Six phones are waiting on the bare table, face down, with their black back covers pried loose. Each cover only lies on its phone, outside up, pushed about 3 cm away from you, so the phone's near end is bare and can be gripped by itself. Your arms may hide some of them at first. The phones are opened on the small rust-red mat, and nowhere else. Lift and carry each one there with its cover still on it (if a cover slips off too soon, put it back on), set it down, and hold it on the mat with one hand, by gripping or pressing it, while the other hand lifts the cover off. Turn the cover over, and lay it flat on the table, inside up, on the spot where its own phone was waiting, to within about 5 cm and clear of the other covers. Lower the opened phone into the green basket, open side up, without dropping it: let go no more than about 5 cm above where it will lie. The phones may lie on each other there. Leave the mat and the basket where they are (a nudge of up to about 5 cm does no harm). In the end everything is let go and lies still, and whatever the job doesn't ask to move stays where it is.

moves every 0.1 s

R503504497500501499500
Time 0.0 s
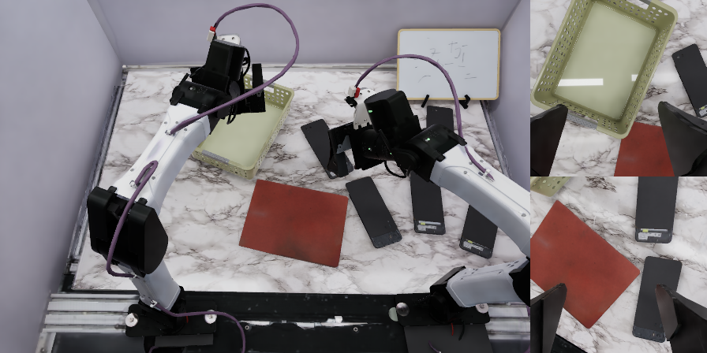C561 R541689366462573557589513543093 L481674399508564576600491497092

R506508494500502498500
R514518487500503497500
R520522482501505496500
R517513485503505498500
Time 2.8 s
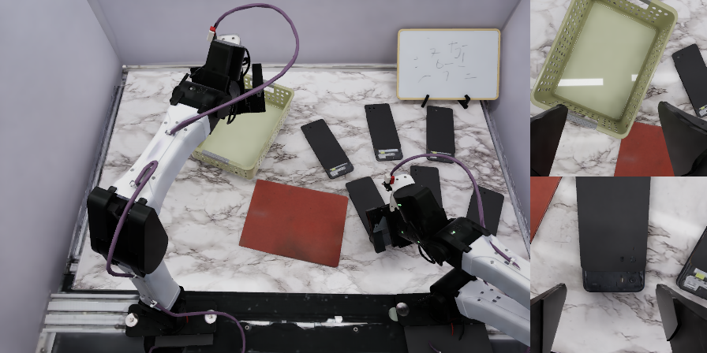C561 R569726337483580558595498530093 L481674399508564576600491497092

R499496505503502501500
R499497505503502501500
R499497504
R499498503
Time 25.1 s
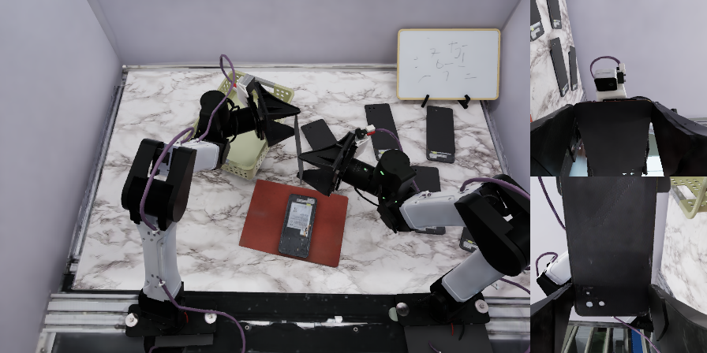C561 R515684362414500550499600500076 L515684393595498530499400498075

hold
hold
L500500500500500500518
L500500500500500500518
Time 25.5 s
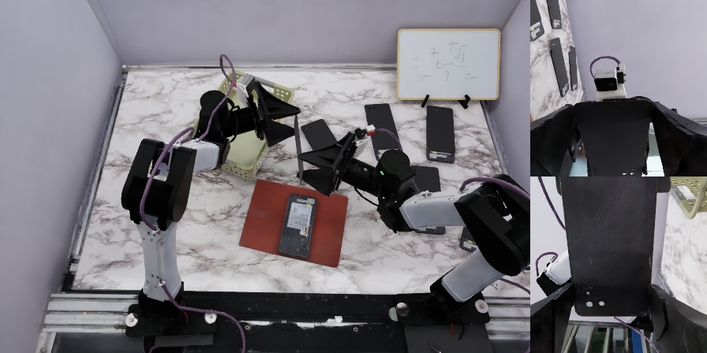C561 R515684362414500550499600500076 L515684393595498530499400498083

L500500500500500500516
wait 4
R501500500
R502500500 L499500500
R508500500500499495490 L496501500501500504500
R514500500501499491490 L492501500502500508500
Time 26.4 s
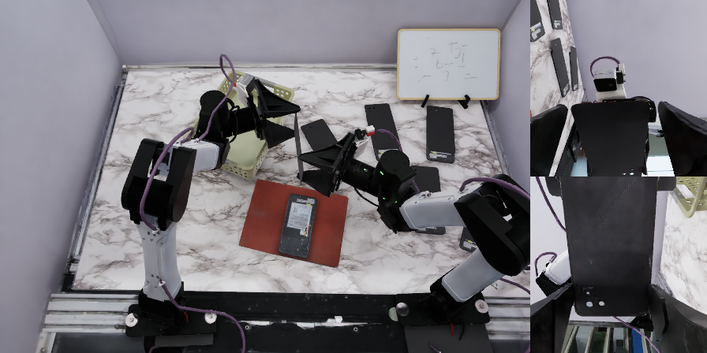C561 R515685362413501550501600498076 L515685393595499530500400497092

R519500498502498487490 L489501500502500513500
R522497498505498484490 L488500498501500515500
R521499495505496482490 L489501496501501517500
R520503494504495480490 L491507494499501518500
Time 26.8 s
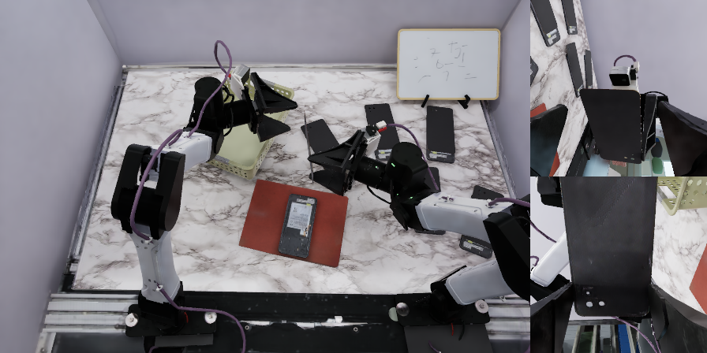C561 R521685361414511550513599501076 L512681394594508532512401490092

R520502494503495479490 L492514493497501520500
R521500493504495479490 L492517491496500521500
R522500490504495478490 L492518488496500522500
R524501488504494477490 L492516484497499523500
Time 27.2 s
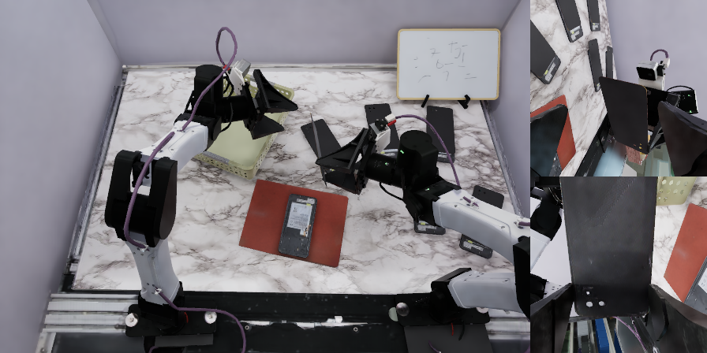C561 R527685360416525548531595504076 L510682394592524532529405488092

R526502487504494476490 L495515478497500524500
R527503486504494475490 L497514473498500525500
R530507484504494473490 L500519464498500527500
R533512482504494471490 L503523456499501529500
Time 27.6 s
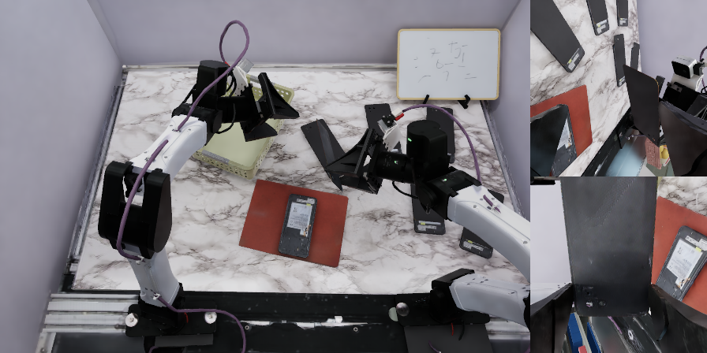C561 R533687356421541545550586509076 L509682388584541535549414485092

R537520482504494470490 L503532452499500530500
R538526483504495469490 L502539452498500530500
R531521486504496476490 L498542462496498525500
R529522487504496477490 L496551463494498525500
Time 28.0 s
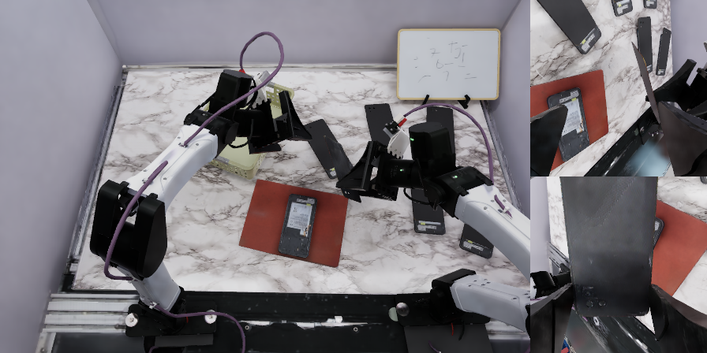C561 R542695352432559543569571513076 L514685377574557537566428479092

R529522490506496478490 L496557464495497525500
R528522491506496479490 L495555464495497524500
R530528490505496478490 L498553462497498524500
R531535487504497477490 L498550463498498523500
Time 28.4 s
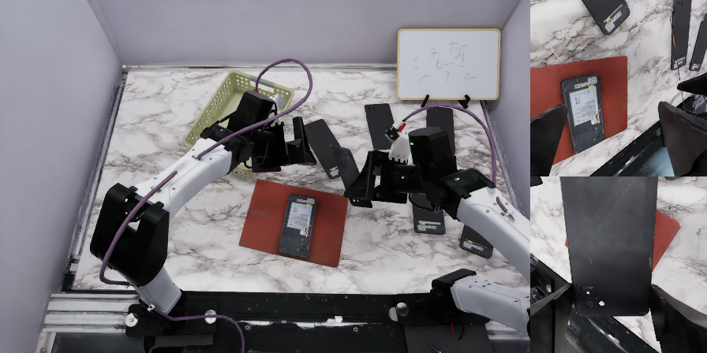C561 R548702350442568544580557518076 L516697369561570537579442479092

R531537486503497478490 L497548465499498522500
R531537486503496477490 L495550465499497524500
R531534488504496477490 L495549466500496524500
R528532488504496478490 L494548468500496523500
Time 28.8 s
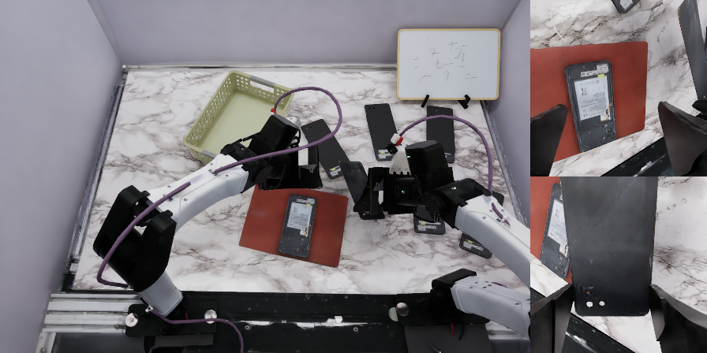C561 R556713347455578545589540521076 L519706360549578539587457476092

R527529488504496478490 L492547470499495524500
R524523490504496480490 L489546474498494523500
R522517493504496482490 L487544478497494522500
R519514494504497484490 L485542480496494521500
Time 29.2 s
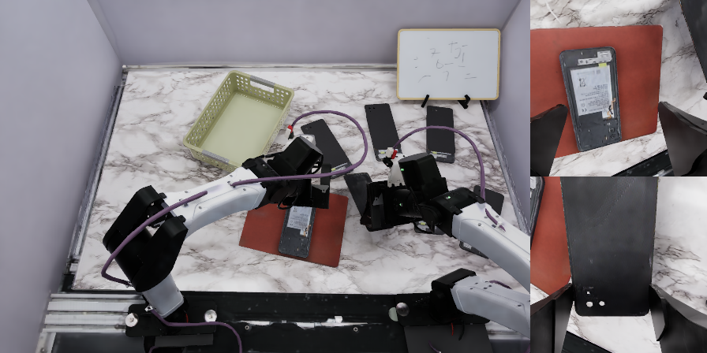C561 R561721344467583545594524524076 L522713353538582542592471474092

R515509496503497488490 L484535484496494517500
R513507496503497488490 L485530485497495517500
R512505498503497488490 L486526487497495516500
R511507496503497487490 L488525486498496517500
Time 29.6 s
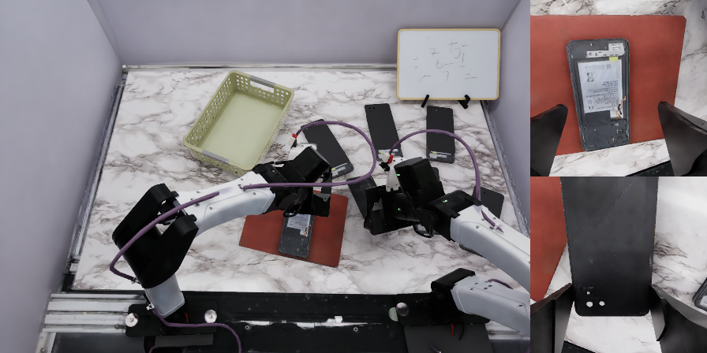C561 R564724343474585546595514527076 L521718351528586543595481476092

R512508496502498486490 L490523486498496517500
R513509496502498486490 L490520487499496517500
R512507497502499487490 L489518489499496516500
R512507497501499489490 L487517491498496515500
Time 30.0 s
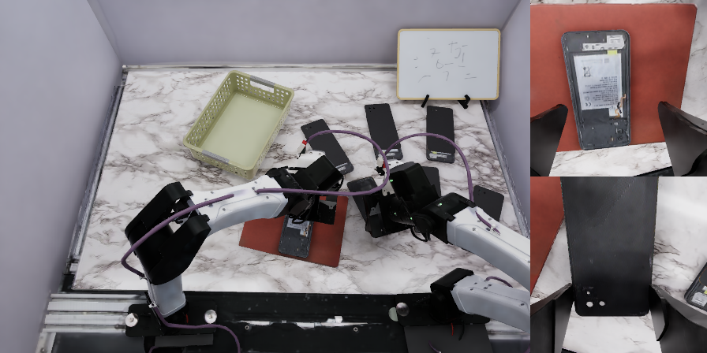C561 R565726342481586548596505529076 L522720349521587544596490476092

R510505497500499491490 L486516492498496512500
R509503498500500493490 L486515493498496510500
R508502498500499495490 L486514493498496509500
R507502497500499496490 L488513492498497508500
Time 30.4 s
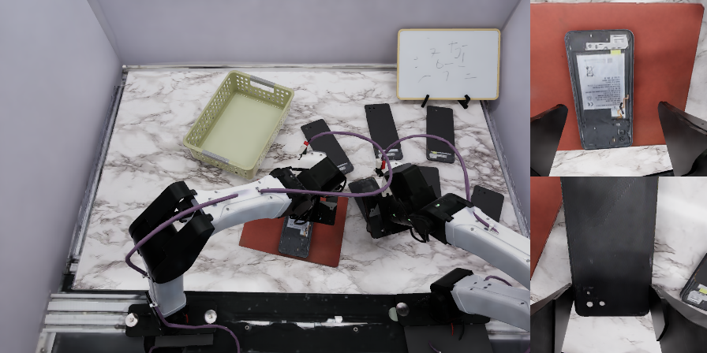C561 R566726342484586548596501529076 L522721349518588545597492477092

R506502497499499496490 L488513492497497508500
R506501497499500496490 L488513492497497508500
R504500498 L489512493497497507500
R503500498 L492509495498498505500
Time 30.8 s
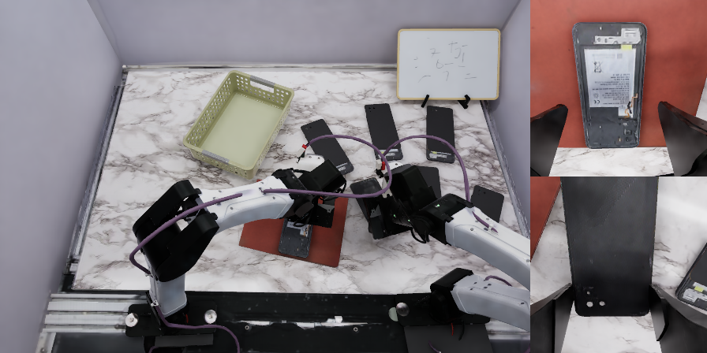C561 R568727342487587548596499529076 L519724348512589543598497479092

R501500498 L496504498
hold
hold
R499499501
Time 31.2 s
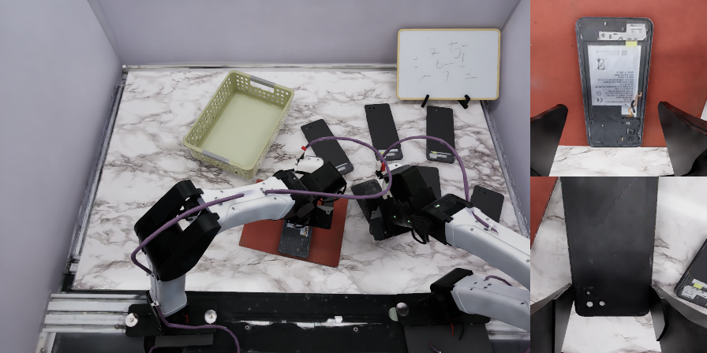C561 R568727341488587547596498529076 L518724347510590543598499480092

R499498501
R498498502
R499498502
R498498502
R498498502
R498498502
R498503502 L501506500500501500500
R498508502 L502511500500502500500
R498509502 L502511500
R499511501 L501513500
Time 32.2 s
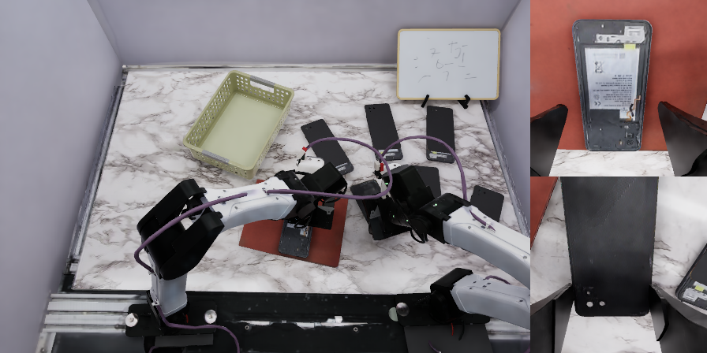C561 R568728342488587547596498529076 L519726348510590543598499480092

R500513499 L499513499
R501516497 L498515498500503500500
R502518496 L497517497500503501500
R501516497 L497516497499503501500
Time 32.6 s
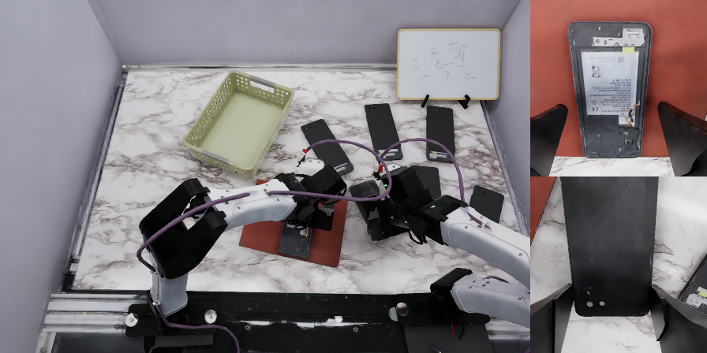C561 R568730342487587547596498529076 L519728348511589544598498480092

R501515497 L498514498
R501514497 L497513498
R501512497 L497511497
R502510497 L496510496
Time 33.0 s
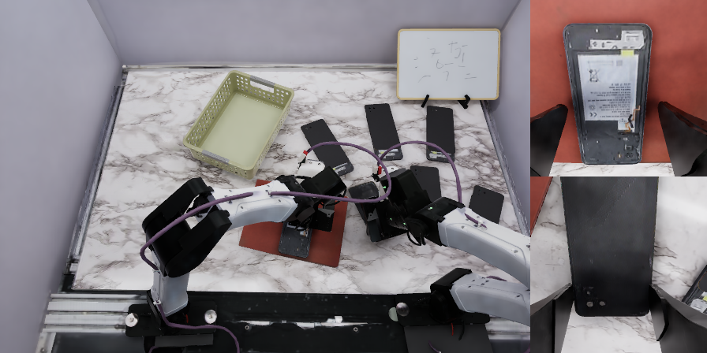C561 R567732343487587548596498529076 L520730348511589544598498479092

R502509497 L497508496
R502508496 L497508496
R503509495 L496508495
R503509495 L496508495
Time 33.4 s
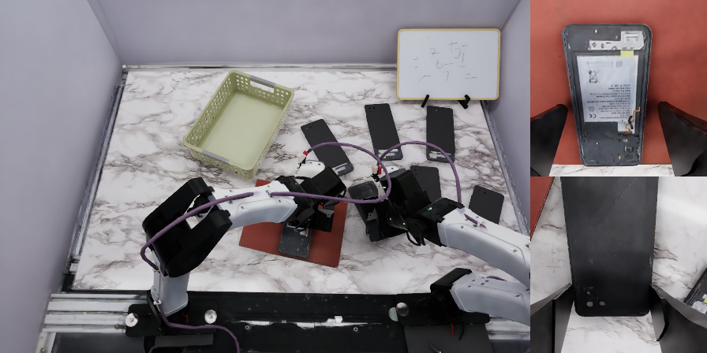C561 R567733342487587548596498529076 L519731348511589544598498479092

R503507495 L496506496
R501503498 L499503498
hold
hold
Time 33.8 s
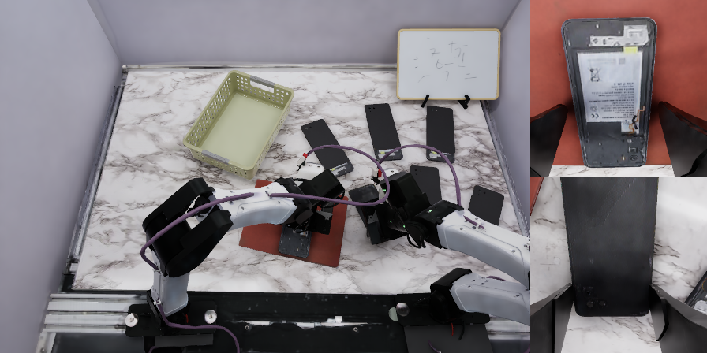C561 R568734342487587548596498529076 L519732348511589543597499477092

hold
hold
hold
hold
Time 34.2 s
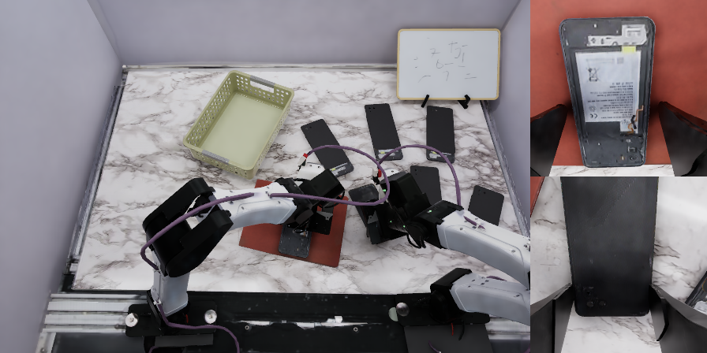C561 R568734342487587548596498529076 L519732347512590543597498477092

R500500499500500501517 L499500500500500500469
R500500499500500501517 L499500500500500500469
R500500499500500501516 L499500500500500500478
L500500500500500500487
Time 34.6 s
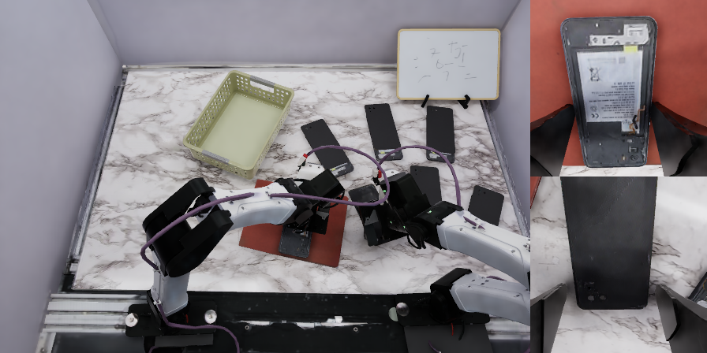C561 R568735341488587547596498529092 L519732347511590543597499477075

L500500500500500500487
L500500500500500500487
hold
hold
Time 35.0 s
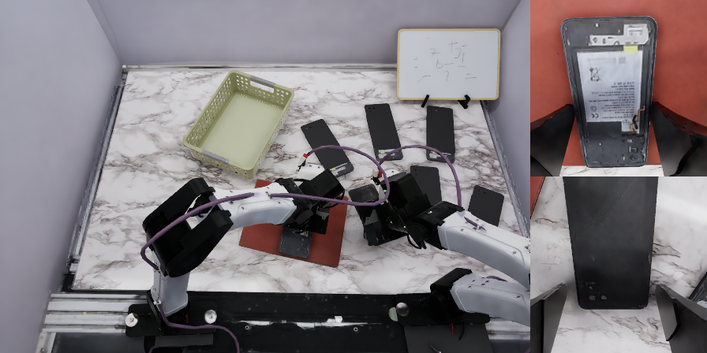C561 R568734342487587548596498529092 L519732347511590543597499477075

R500499500
R500490500 L500493500
R500481500 L500485500
R501469501 L500466500
R501458505 L500446500
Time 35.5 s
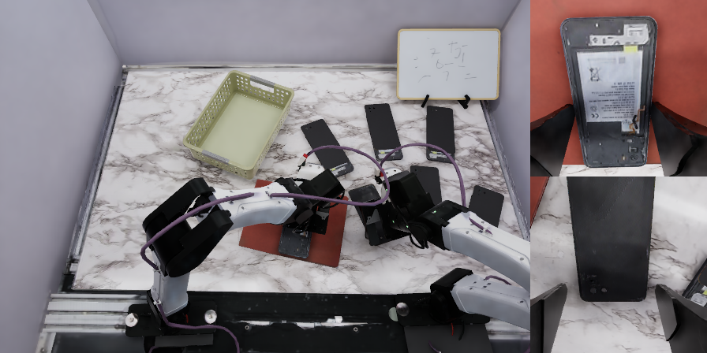C561 R568730341486586548596499529092 L518731347510590541597500477075

R503462508501503500500 L498433506
R508473507500505499500 L499424513503501497490
R512485505499506498500 L496424518504502496490
R510491503499505498500 L493443515503501497490
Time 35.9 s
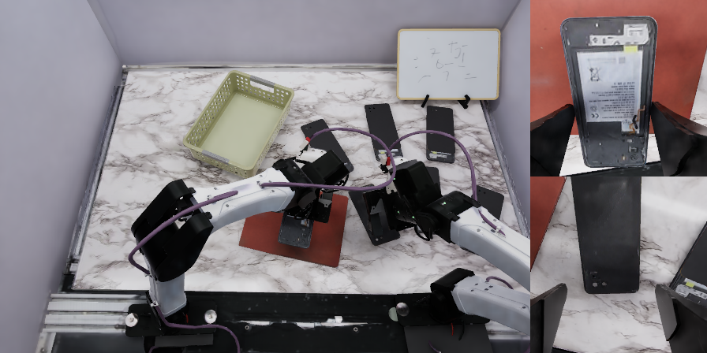C561 R569723343487586550597499526092 L519716349511590541597499475075

R510490506501505498500 L487451519502502499490
R512490509502506499500 L483455523502503499490
R516490512503508499500 L482449530502503498490
R514490511503506499500 L487453528504503497490
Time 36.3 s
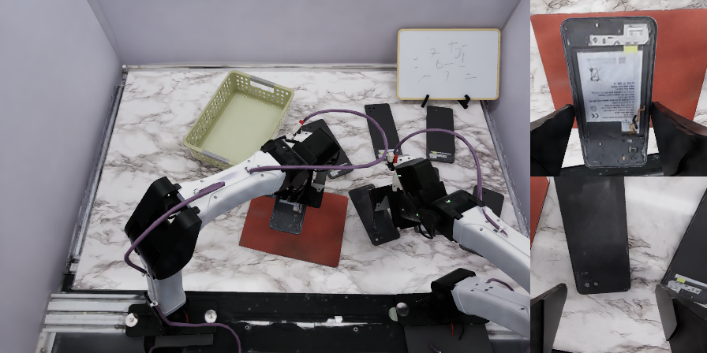C561 R572723344490586551598499520092 L514708356510591540597501474075

R514491510503505499500 L486457530504503497490
R515492509504505499500 L484464531503505498490
R518492509504506499500 L479466538503505498490
R514494507503505499500 L484470534504504497490
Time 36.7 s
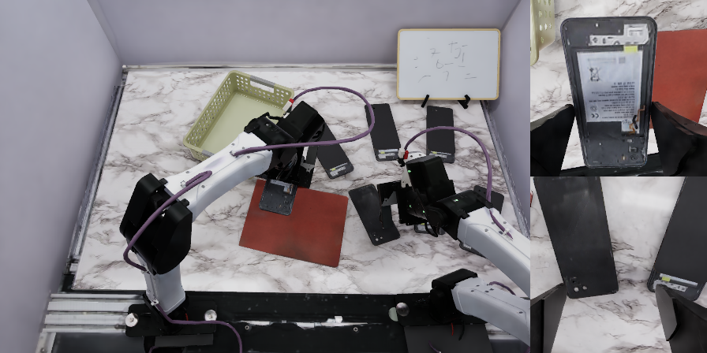C561 R577721347494584554599499514092 L508702365512591541596500472075

R515496505503504499500 L484478535503504498490
R516499504502504499500 L485484534502506499490
R520499504503506499500 L483485541502506498490
R515500503502504500500 L486484535503504498490
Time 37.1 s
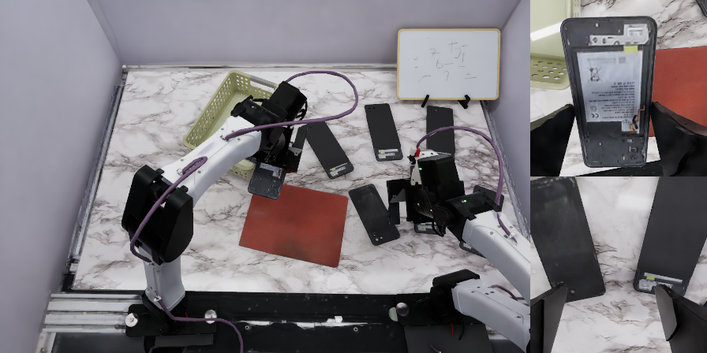C561 R582720348498583556600498507092 L502702374512591539595500470075

R514500502502504500500 L485482535504504498490
R515500501502504500500 L486481536505506497490
R518500501503505500500 L483481543505506497490
R514499501502503499500 L486482536505504497490
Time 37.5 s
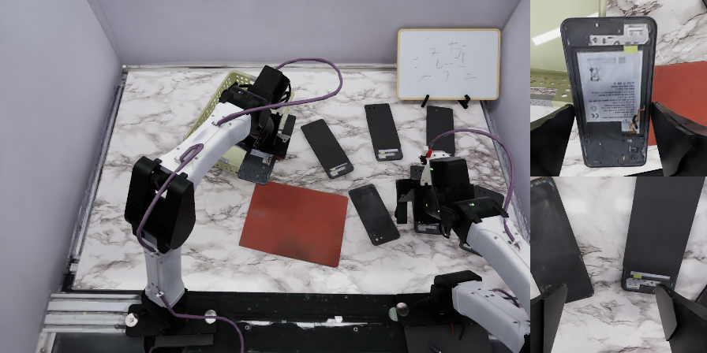C561 R587721348501582558600498501092 L496701384514591539594500467075

R513500500502503499500 L485483537504504498490
R514502500502503500500 L486483536504505498490
R518503498502505500500 L484481543505506497490
R514502499502504500500 L485482535505504497490
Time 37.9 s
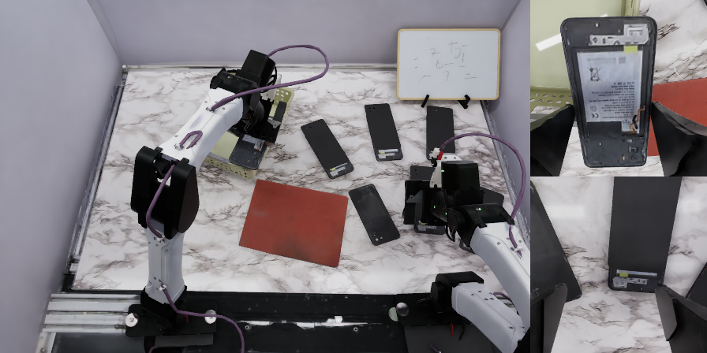C561 R592721347504581559600498496092 L491702394515591539593500464075

R512504500502503500500 L482484534504504498490
R511506500502503500500 L484485533504505498490
R513509499502504500500 L485485536504506498490
R510506500503503499500 L485487532504504498490
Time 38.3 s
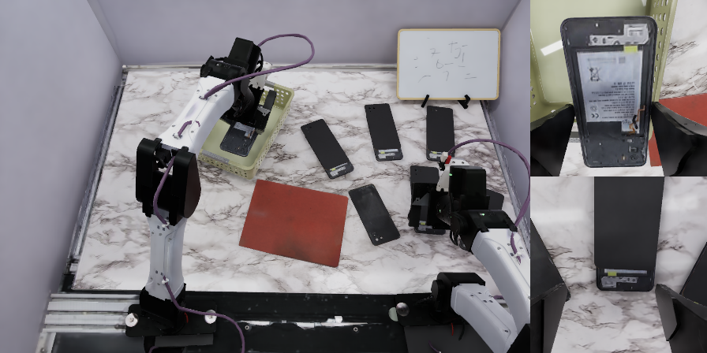C561 R595723346507580560600498491092 L486703404516591539592500462075

R507504502503502500500 L486487526503504498490
R506503503503502500500 L490486520503504498490
R506503503 L493484519504504498490
R505503502 L493484517504503498490
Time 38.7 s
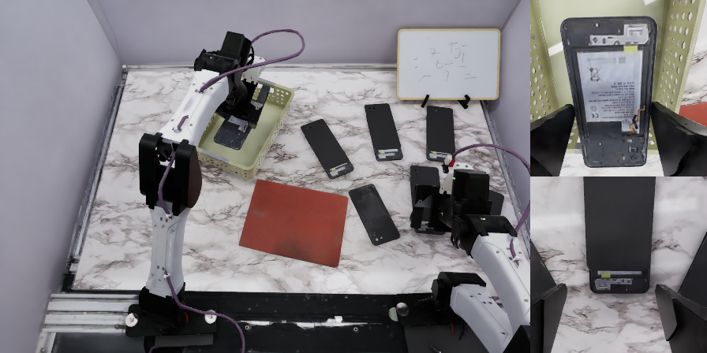C561 R597725346508579561599499488092 L482704409517591538591500459075

R504502503502501499500 L494484515504503498490
R504501503 L494484514504502498490
R503501503 L494484514504502498490
R503501503 L494484514504501497490
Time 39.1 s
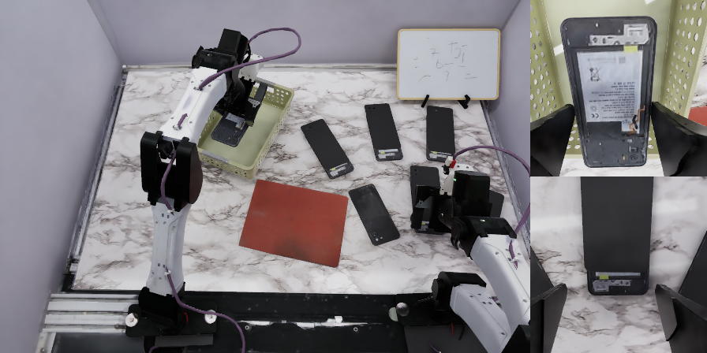C561 R598726346509578562599499488092 L481705412517591537590500457075

R503502502 L494484514505501497490
R503502502 L495483511504500497490
R503501502 L497482509504500498490
R503500502 L499481508505500498490
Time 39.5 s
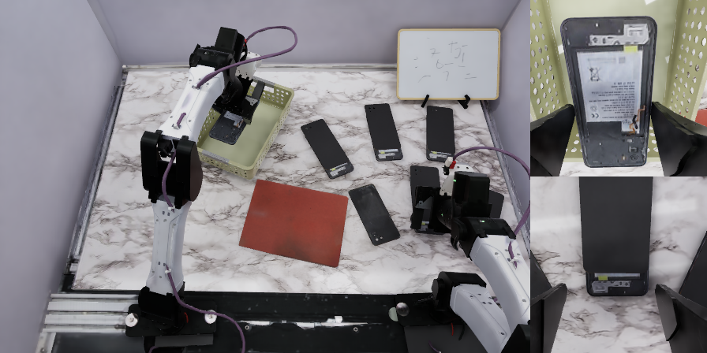C561 R598726346509578562599499488092 L479706413518591537590500457075

R503499502 L500481507505501498490
R502500502 L500482506504500498490
R501500502 L500482506505500498490
L500483506504500497490
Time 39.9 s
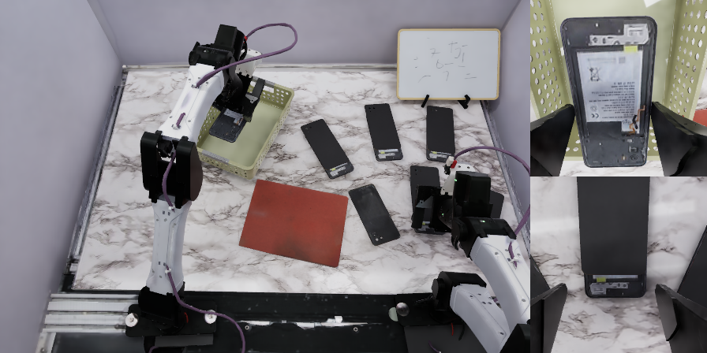C561 R598726346509578562599498487092 L480704414518591538590500457075

L499489504503500498490
L499490503503500498490
L499492502
L501494501
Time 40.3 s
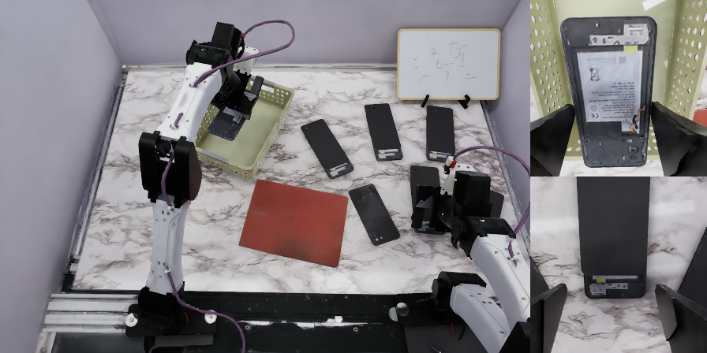C561 R598726346509578562599498488092 L479703415520590539590499457075

L501494500
L501494501
L501495500
L501495500
L501495500
L500496500
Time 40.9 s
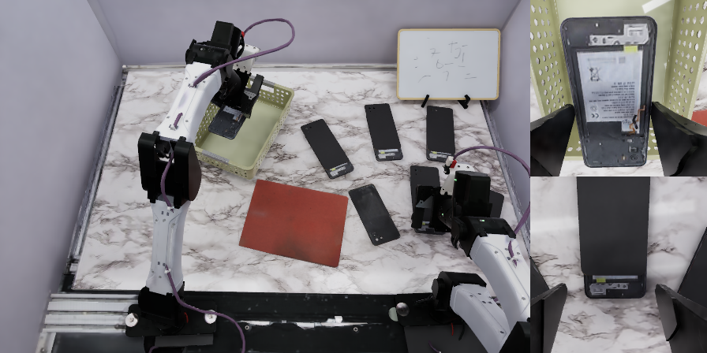C561 R598726346509578562599498488092 L479701415520589541590499457075

hold
L500503498
L500506498
L500505498
